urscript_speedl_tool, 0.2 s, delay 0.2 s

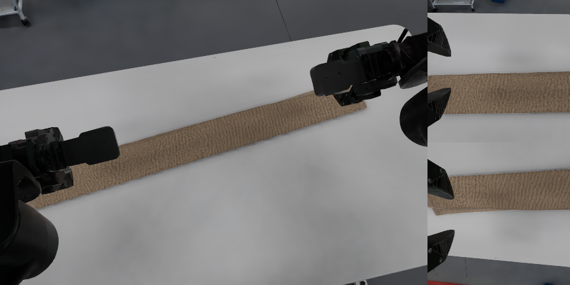R 251 630 468, -14 87 46, -25 -49 84, 47. L -283 633 294, -13 88 46, 25 48 -84, 48. Camera 744, 0 89 46, 100 0 0

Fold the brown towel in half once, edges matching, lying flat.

speedl(in_tool([0.001, 0.000, 0.001, 0.00, 0.00, 0.00]), a=5) # right
rq_move(126) # right
speedl(in_tool([0.006, 0.001, 0.003, -0.01, 0.01, 0.01]), a=5) # left
rq_move(129) # left
